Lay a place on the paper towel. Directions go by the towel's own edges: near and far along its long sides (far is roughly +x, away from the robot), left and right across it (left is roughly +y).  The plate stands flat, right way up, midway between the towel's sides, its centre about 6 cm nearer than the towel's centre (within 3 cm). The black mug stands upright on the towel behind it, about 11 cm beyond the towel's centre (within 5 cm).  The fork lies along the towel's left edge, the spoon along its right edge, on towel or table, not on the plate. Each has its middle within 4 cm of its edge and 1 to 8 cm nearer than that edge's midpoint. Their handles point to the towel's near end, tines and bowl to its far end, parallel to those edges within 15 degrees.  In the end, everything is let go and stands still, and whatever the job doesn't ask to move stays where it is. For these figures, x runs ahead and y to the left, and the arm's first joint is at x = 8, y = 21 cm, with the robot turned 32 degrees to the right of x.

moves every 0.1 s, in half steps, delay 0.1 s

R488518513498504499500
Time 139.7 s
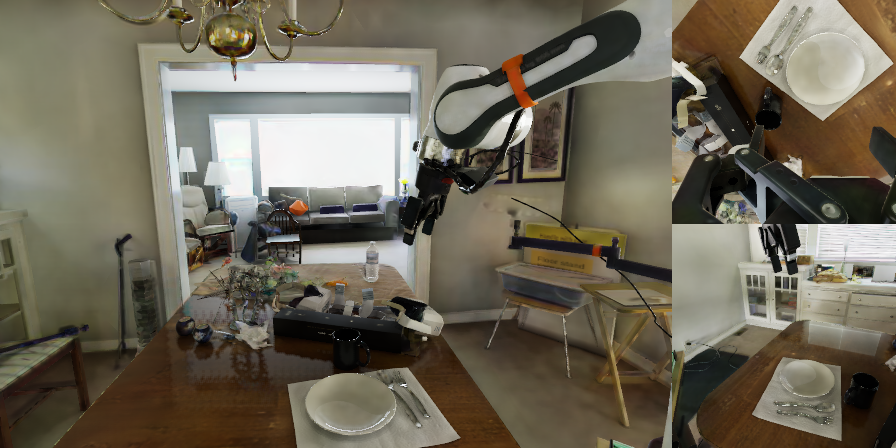C511 R543547441482596521438505422088e622467331

R477536528496510499500
R453570555492520497490
R432598579490528497490
R415618599486534495485
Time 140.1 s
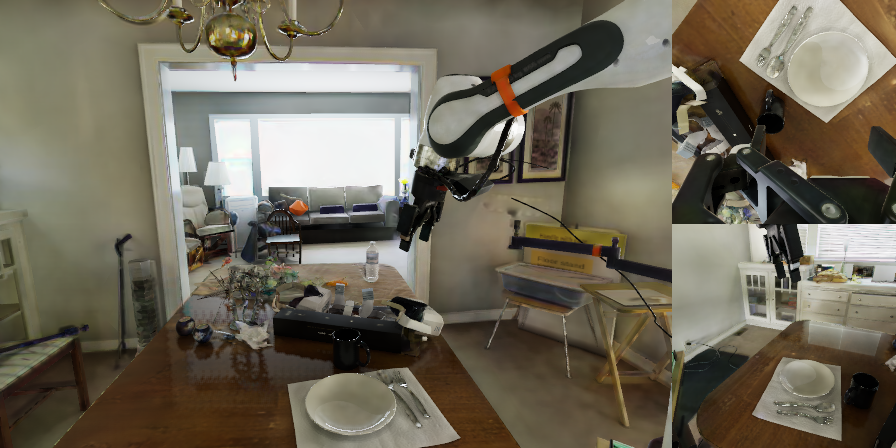C511 R541552444484597520434504425082e618467336

R403630613485536494493
R396634620485538494487
R393634623485538494493
R392632624486538495487
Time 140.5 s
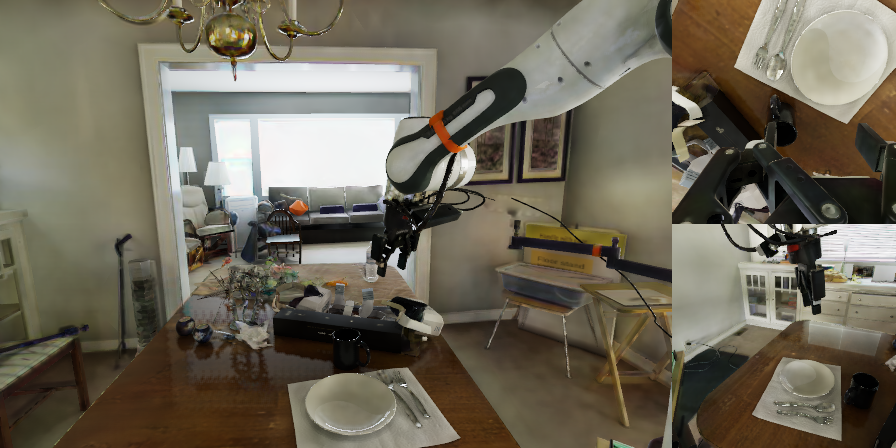C511 R530571456489598515422501437067e599468353

R394630626486538495493
R394630626486538495487
R395630624486538495494
R396632620484538495487
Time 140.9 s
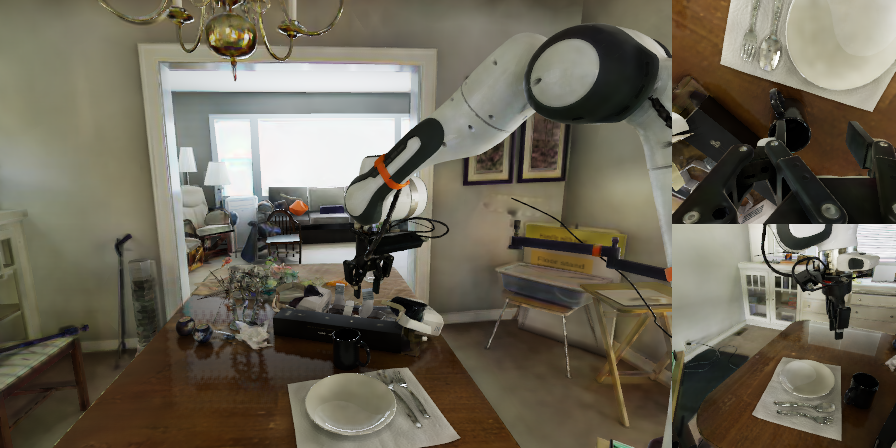C511 R517590471494599511412500452052e579479372

R397632621482540494493
R405628614484538495487
R411626609484536495492
R433610582488524499494
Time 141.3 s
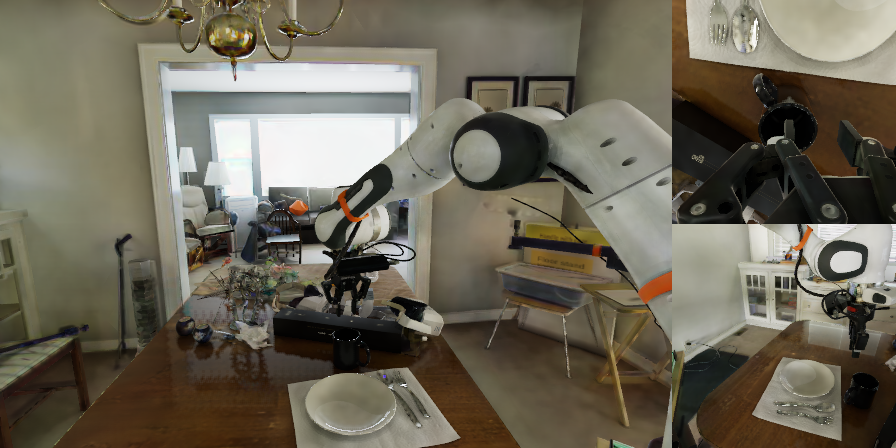C511 R504609485499600505405500469039e564499388

R450594562492514501500
R466556540496508502500
R478522524496506502500
R483498513496504502500
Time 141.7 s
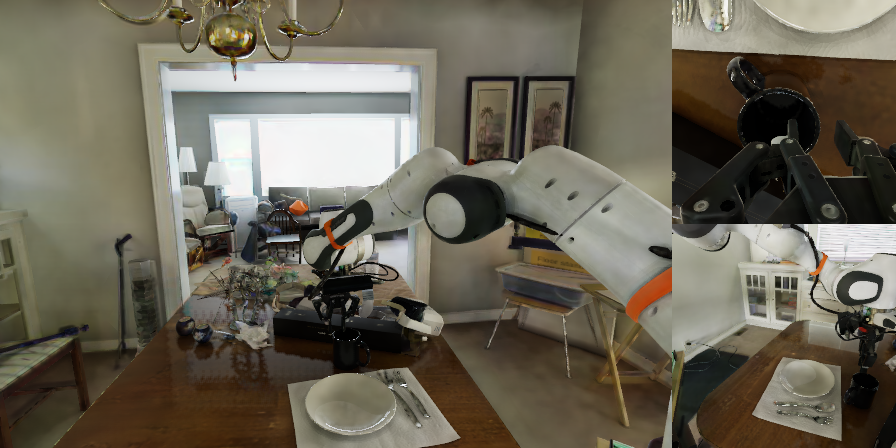C511 R499624493501600502403501475037e558517397

R487488508495504504500
R489488505495504504500
R493494503495504504500
R496498502
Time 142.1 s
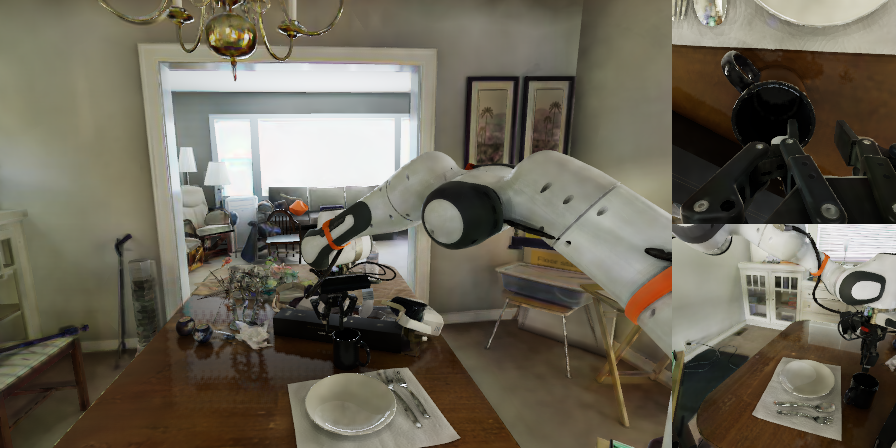C511 R497623494500600502403500476037e558519397

R496504502
R497504500
R497504500
hold
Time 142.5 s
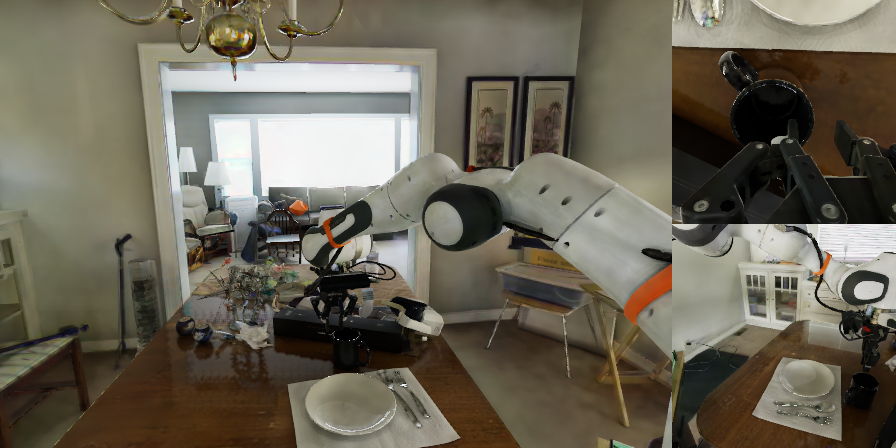C511 R497624494499600500403499477037e558520398

hold
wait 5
R502514501
R499532504
R501552506
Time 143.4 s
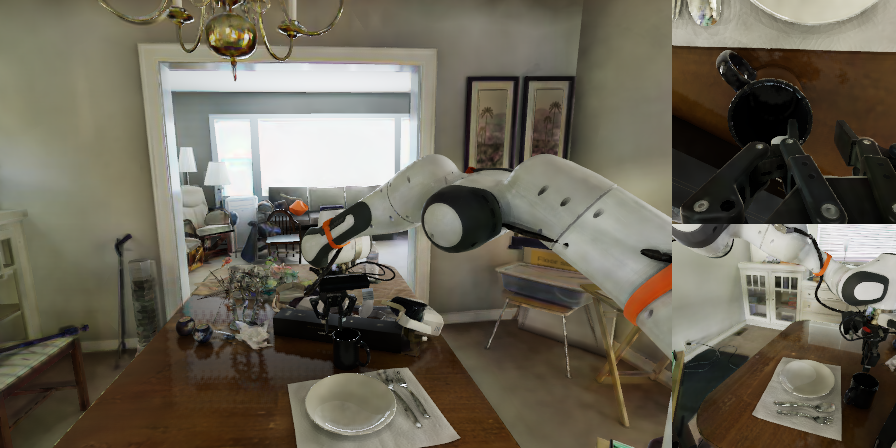C511 R497624494499600500403499477037e558521399

R497568508
R496568509
R492560514
R491542516
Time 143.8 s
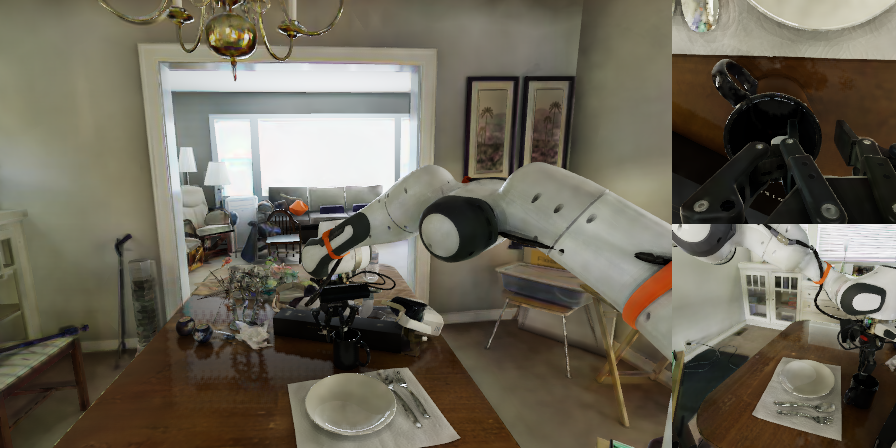C511 R498632493501600498403500477037e557525400

R490526517
R488512516505500504500
R489502515
R491500513505500504463
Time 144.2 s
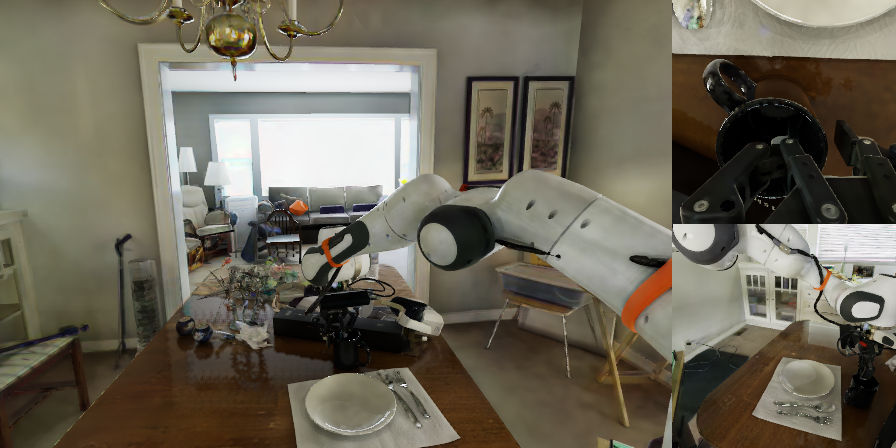C511 R498636494501600498403500477037e557529400

R492500511505500504463
R493502510503500502466
R494502508503500502475
R494492508503500502485
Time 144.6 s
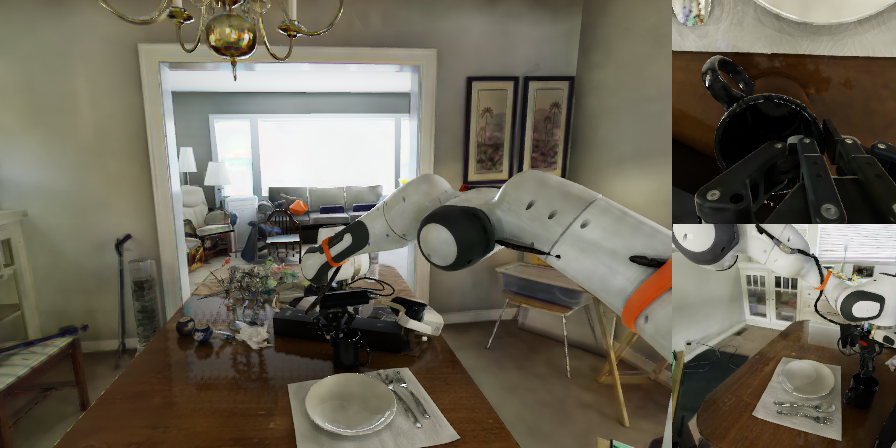C511 R497636494500600499403500477011e557529401

R495482506503500502492
R486468502503492502493
R475452497503482502493
R458452487503460502493
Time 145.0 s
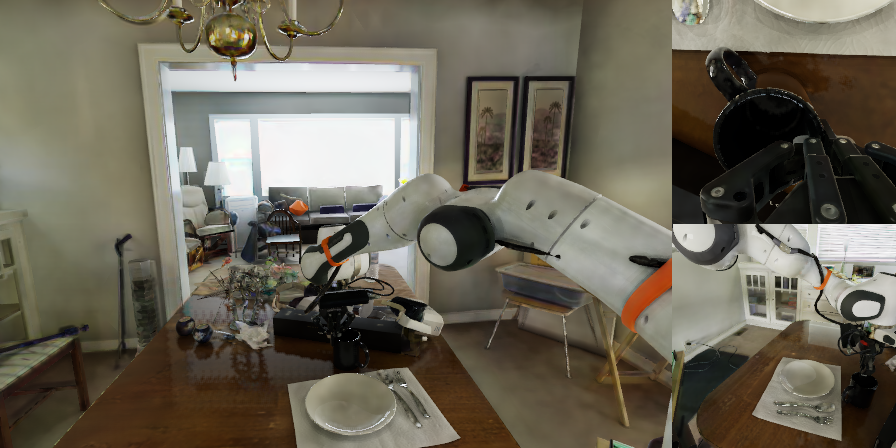C511 R496635494500600499403499477007e557529400

R449456478503440500493
R444466472502428497493
R442474468504422495493
R442482470504420495493
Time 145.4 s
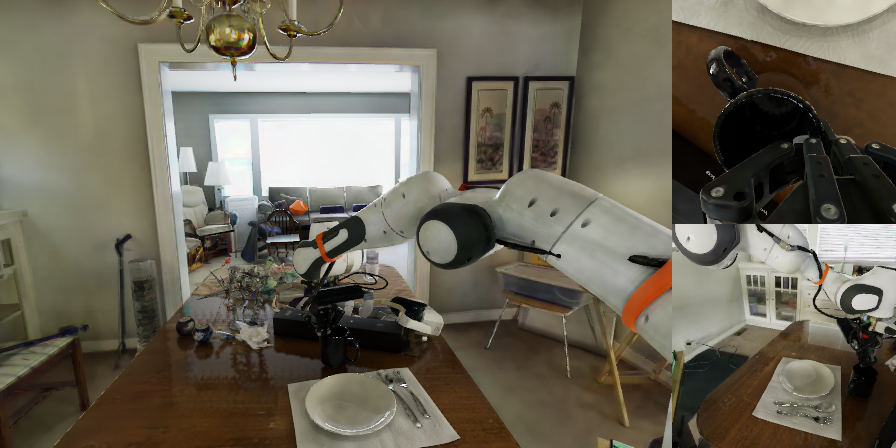C511 R488631491497600499412497453007e556528400

R444490474505420496493
R458510487506436495493
R469526495506454495493
R485528504506470495493
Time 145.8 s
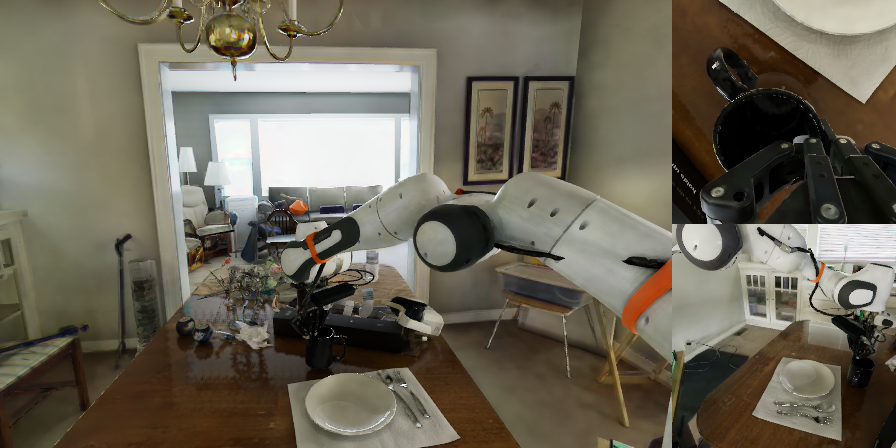C511 R480631485497600498432496427007e554530399

R494526508506480495493
R496512512506486495493
R499502512506490495493
R500500510505490496493
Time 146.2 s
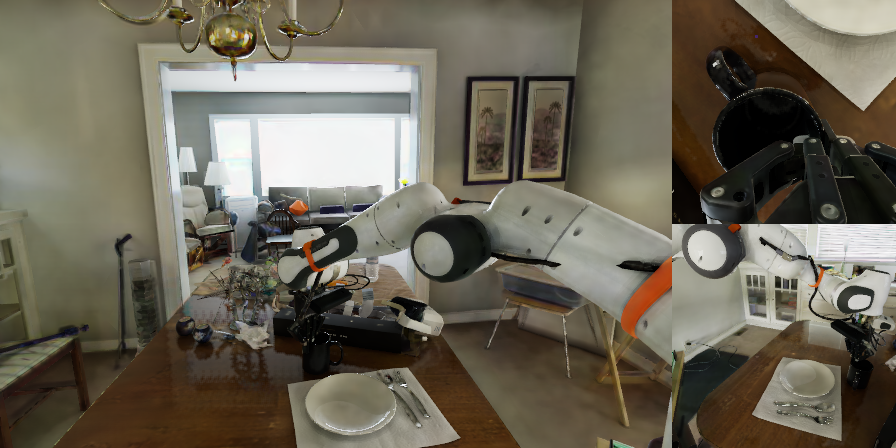C511 R479635485497600497437496423007e553534399

R500500510505490496493
R501500508505490496493
R501500508505492496493
R501500508505494496493
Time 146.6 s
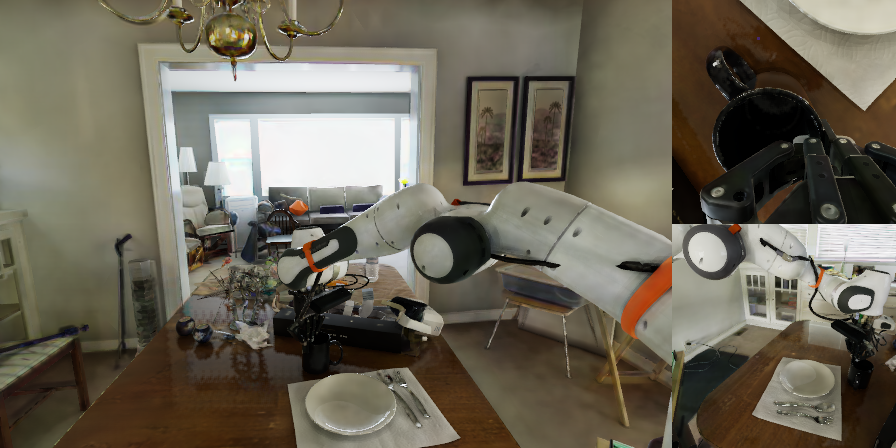C511 R479635485498600498438497422007e553535399

R501500506504496498493
hold
hold
hold
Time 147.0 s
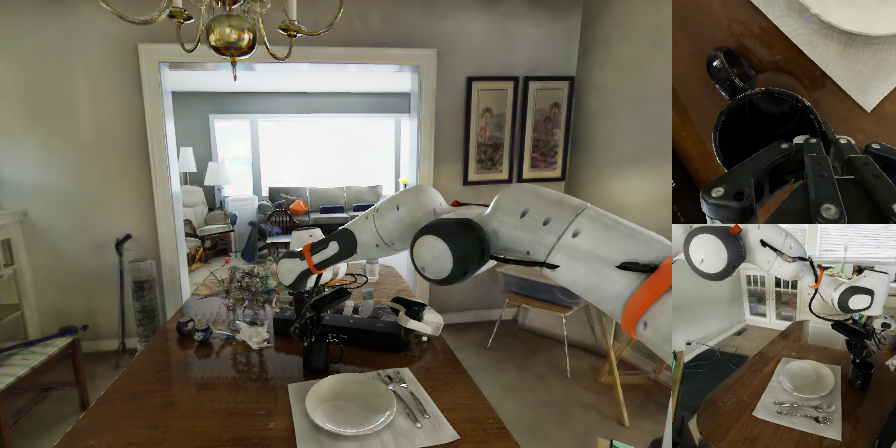C511 R479636486499600499440499420007e553535399

hold
hold
R499498502500500500515
R499498502500500500515
R499498502500500500528
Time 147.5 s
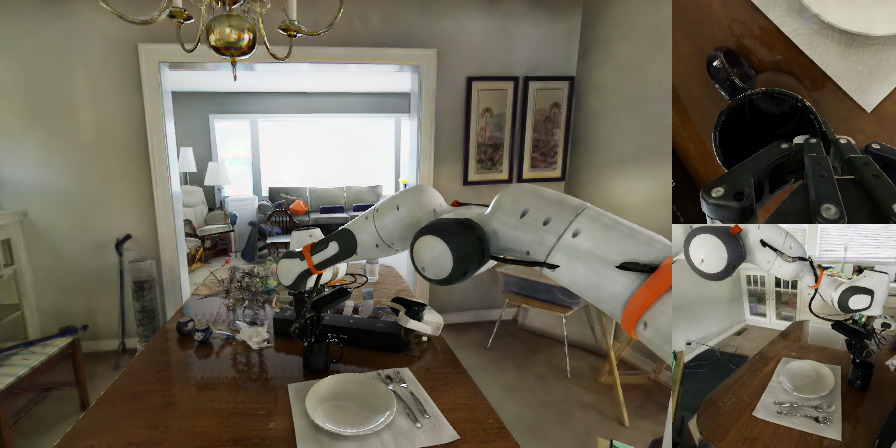C511 R479635486499600500440499420011e553535399

R500502500500500500519
R502482497498500499511
R504458495
R510426493
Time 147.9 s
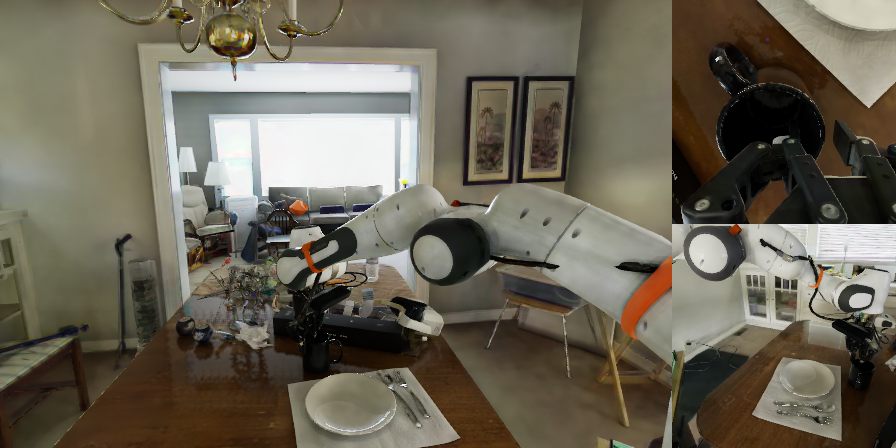C511 R478634487498600500440499420035e553535399

R521400485
R563418464497512498500
R569446456495514496500
R606478436494526495500
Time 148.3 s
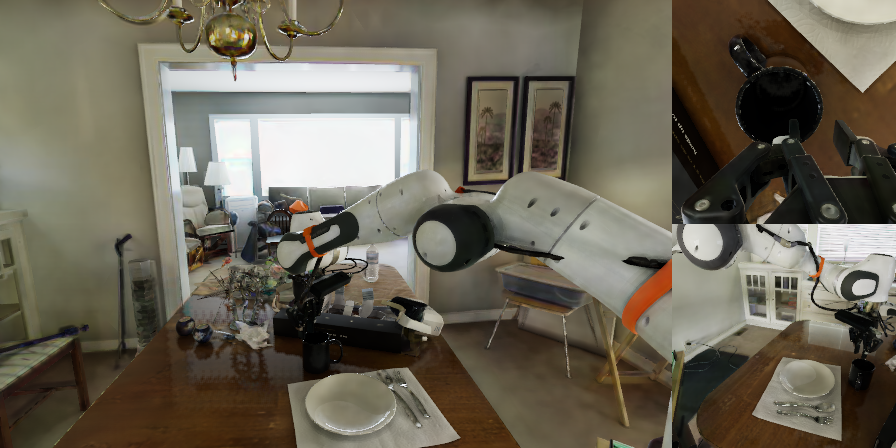C511 R480622488498600502439500421035e555526397

R636506418494536498500
R662522403494542498500
R680526389494546501494
R685522378493550503494
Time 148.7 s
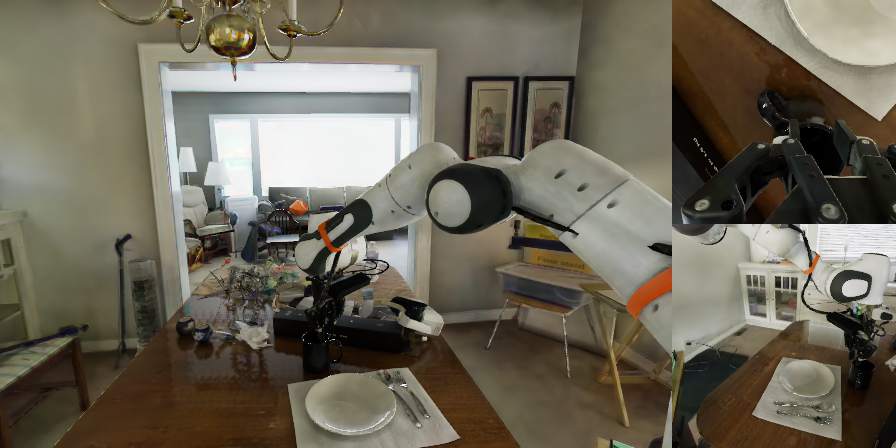C511 R495625484500600503429502430034e559512394

R685516372494550505494
R684514369494550505500
R680514371495550506500
R677514372495550506500
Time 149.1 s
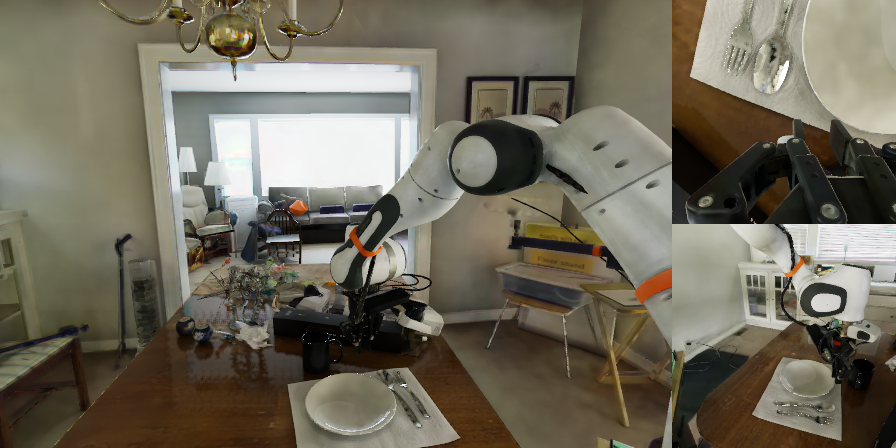C511 R520630474502600502416502446028e566498389

R660520382496548505500
R642526390496544505500
R595538413498532506500
R555546434498522506500
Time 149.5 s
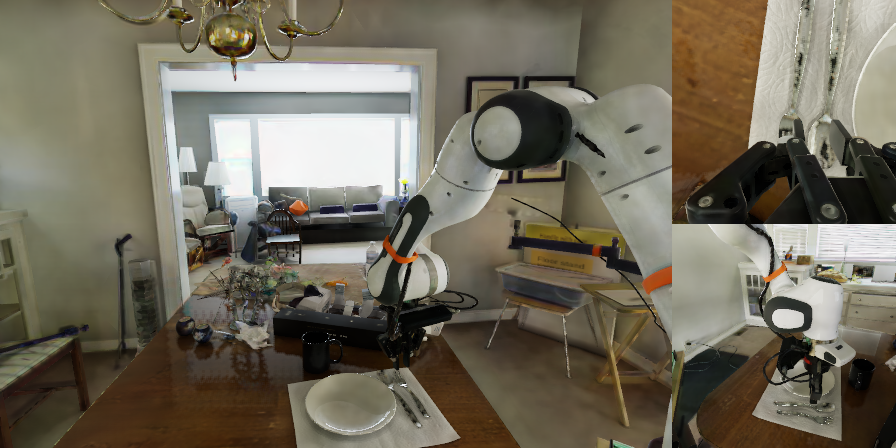C511 R543636463502600501407502464028e572490385

R525534452498514506500
R507520463498510506500
R501508471498508506500
R502502477499508504500
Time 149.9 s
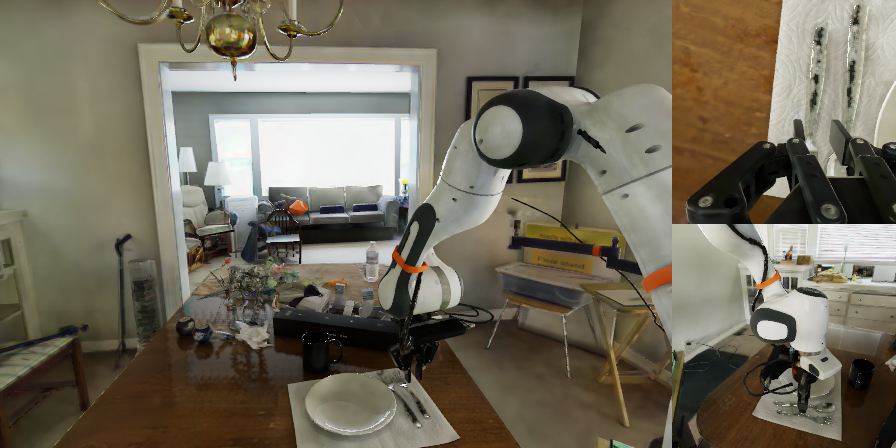C511 R548640459501600501405502468028e573490386

R504500478499508504500
R505500476499508504500
R504500478498506503500
R503496482
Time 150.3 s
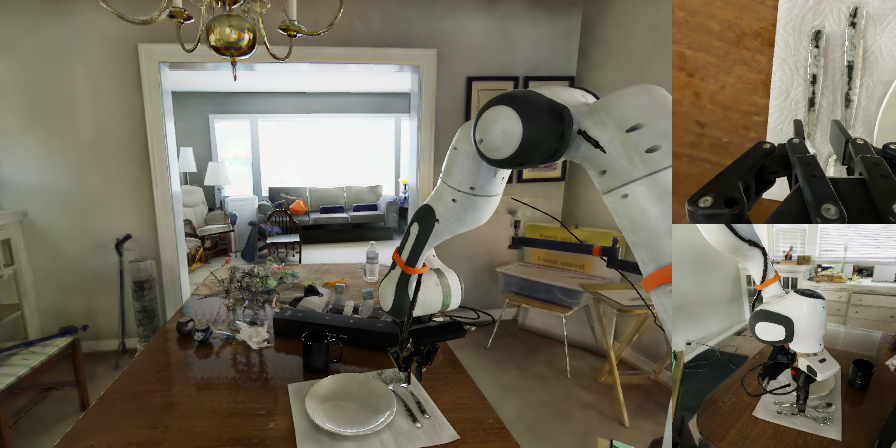C511 R548641457500600501405501470028e573490386

R501492488
R499490494
R500492497
R500496500
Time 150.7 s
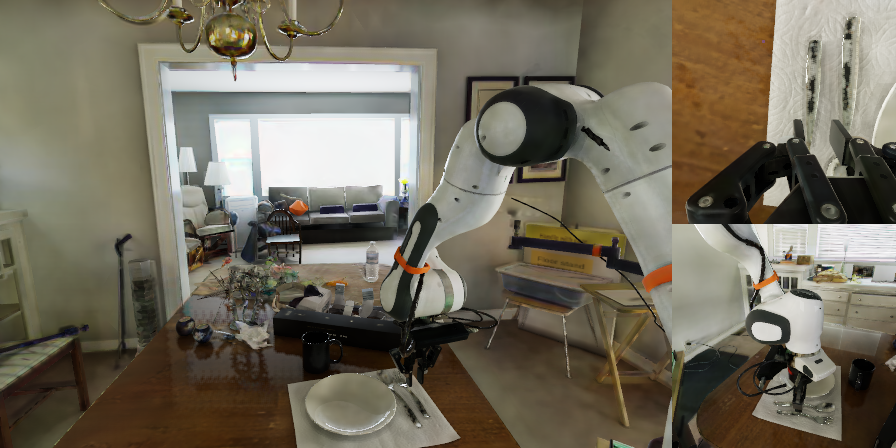C511 R548641456500600500404500471028e574489385

hold
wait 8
R500520503500502500500
R499536504500506500500
R498552506
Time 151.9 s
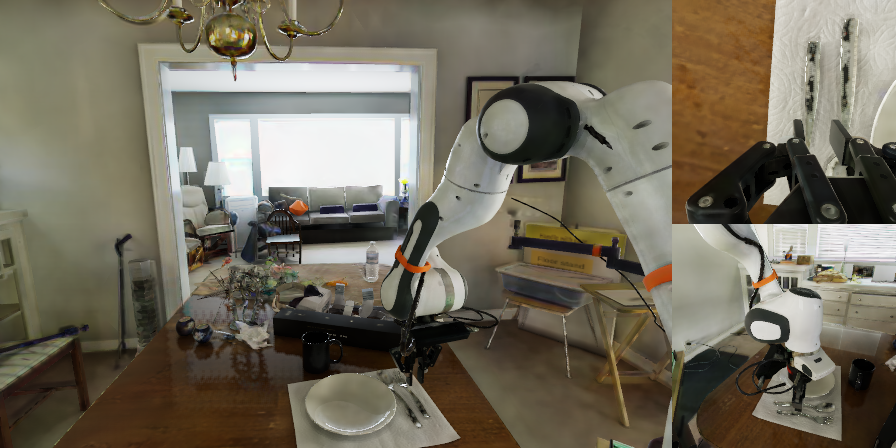C511 R548641455499600500404499472028e574489385

R496562512
R494560515
R493554517
R491538519
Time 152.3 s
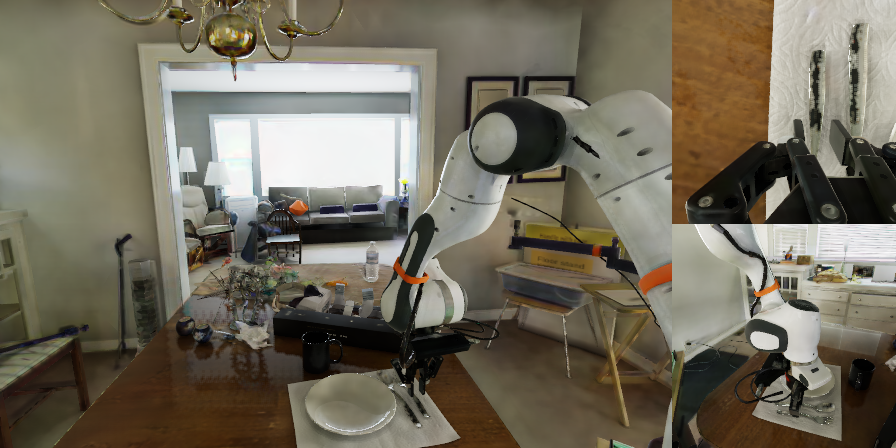C511 R549648454500600499403500474028e572493388

R491526519
R491514519
R493506517
R493502517
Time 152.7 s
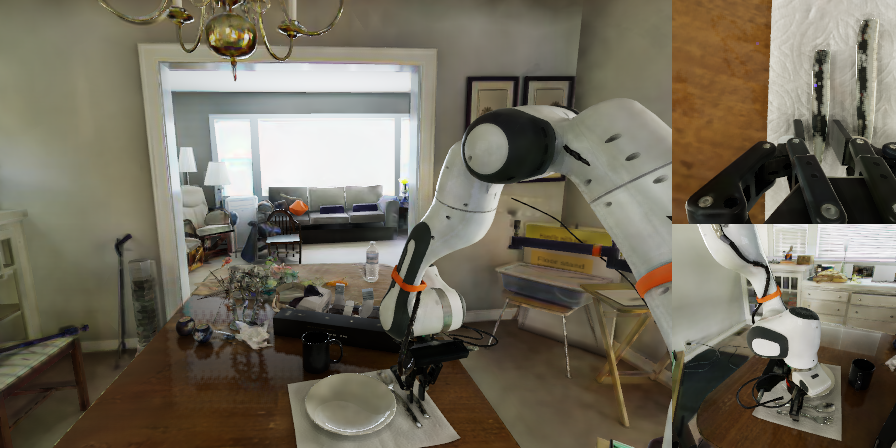C511 R549652454500600499403500474028e571495391

R494502515
R495502514
R497504508
R499502504500498500471
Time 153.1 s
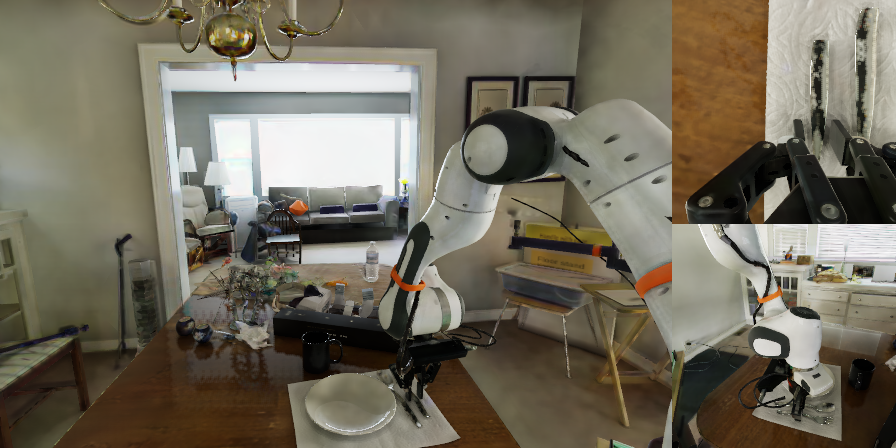C511 R548652456499600500403500475028e571496391

R500500500500498500471
R500498500500498500474
R501498498500498500484
R501480498500498500489
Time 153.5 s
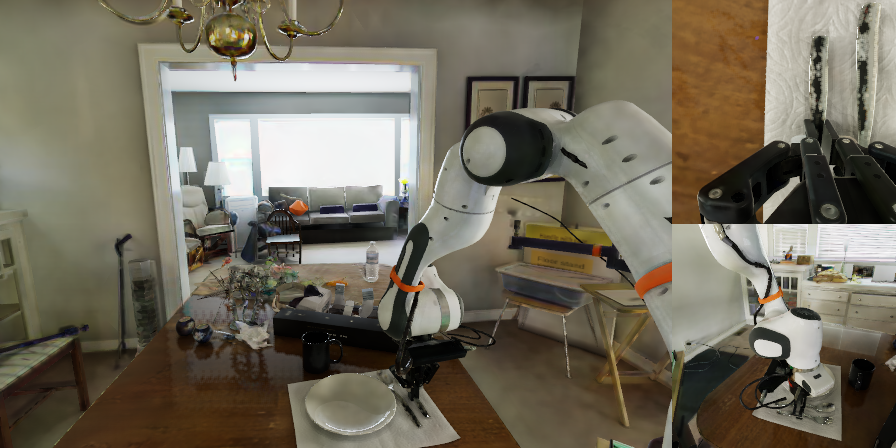C511 R548652456499600501403499474011e571496391

R501462498500500500489
R500432490500498500489
R500402480
R499406457497470498490
